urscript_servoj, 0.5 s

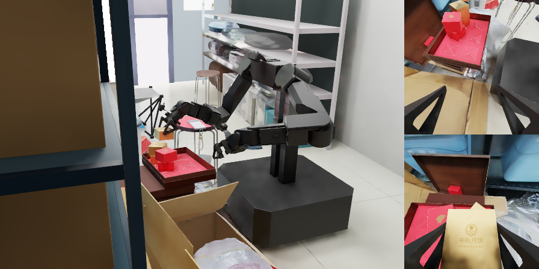R joints -29 12 27 -96 -18 -24 69, 547 -132 170, 72 13 -68, 11 -99 -7, 80. L joints 30 -66 -45 101 58 -43 -35, 366 248 165, 24 -65 -72, -94 -33 -2, 99. Camera 989 1685 829, -32 -88 -34, -94 34 0
servoj([-0.5027, 0.2165, 0.4759, -1.6669, -0.3212, -0.4209, 1.1971]) # right
rq_move(51) # right
servoj([0.5321, -1.1443, -0.7885, 1.7551, 1.0161, -0.7427, -0.6068]) # left
rq_move(2) # left

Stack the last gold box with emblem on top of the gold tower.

servoj([-0.5631, 0.2085, 0.4594, -1.5035, -0.3730, -0.3765, 1.1521]) # right
rq_move(56) # right
rq_move(1) # left
